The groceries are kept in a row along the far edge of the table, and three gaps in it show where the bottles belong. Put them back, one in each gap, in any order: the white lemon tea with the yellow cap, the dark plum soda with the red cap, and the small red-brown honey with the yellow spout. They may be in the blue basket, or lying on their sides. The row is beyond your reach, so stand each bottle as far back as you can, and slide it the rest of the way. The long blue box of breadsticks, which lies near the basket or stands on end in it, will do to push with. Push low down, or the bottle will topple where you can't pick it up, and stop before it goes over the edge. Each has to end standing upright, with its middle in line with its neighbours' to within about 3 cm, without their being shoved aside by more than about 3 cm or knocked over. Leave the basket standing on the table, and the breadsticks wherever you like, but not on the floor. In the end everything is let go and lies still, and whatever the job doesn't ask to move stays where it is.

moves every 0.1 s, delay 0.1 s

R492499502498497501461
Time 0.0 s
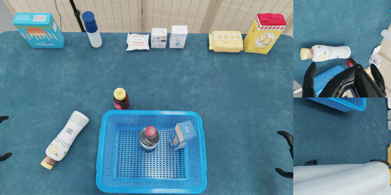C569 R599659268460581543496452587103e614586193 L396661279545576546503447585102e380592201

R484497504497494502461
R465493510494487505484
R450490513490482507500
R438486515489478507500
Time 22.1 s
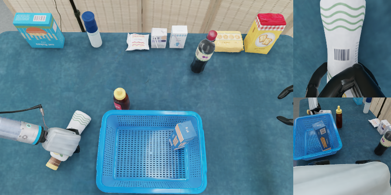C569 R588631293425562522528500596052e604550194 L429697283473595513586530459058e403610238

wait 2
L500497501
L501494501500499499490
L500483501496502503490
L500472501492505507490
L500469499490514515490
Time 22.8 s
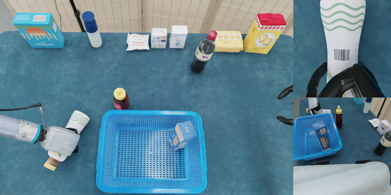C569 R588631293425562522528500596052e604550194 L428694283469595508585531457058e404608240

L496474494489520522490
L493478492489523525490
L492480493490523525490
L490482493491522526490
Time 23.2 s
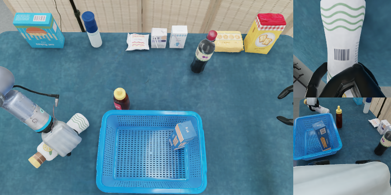C569 R588631293425562522528500596052e604550194 L426684281444582507558545433058e415598250

L489483492491522526490
L489483493491523526490
L489483494492523527490
L488483496493523527490
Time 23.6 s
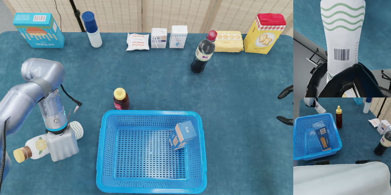C569 R588631293425562522528500596052e604550194 L422678279421558520517551415058e431595257

L488483498492524526490
L487483501492524526490
L487483504493524527490
L487483508494525526490
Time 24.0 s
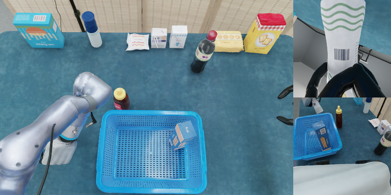C569 R588631293425562522528500596052e604550194 L417673279416532543471540413058e444598258

L489483512494526526490
L489484520495527524490
L491486525496528523490
L492488537498530520490
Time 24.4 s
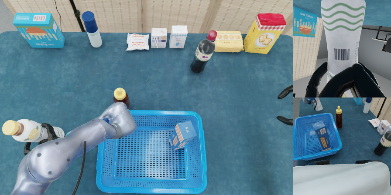C569 R588631293425562522528500596052e604550194 L413668286434508574427515433058e454605255

L495491545498531518490
L497494557500532514490
L500498563501533510490
L503500567502532506490
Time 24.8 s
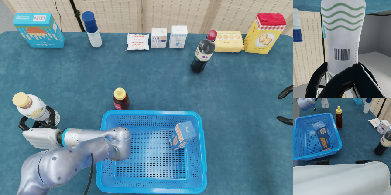C569 R588631293425562522528500596052e604550194 L413668304467501594406501467058e454609254

L504500567503531503490
L506500566503530502490
L506500564502530501490e471501501
L507499559502530501490e469502500
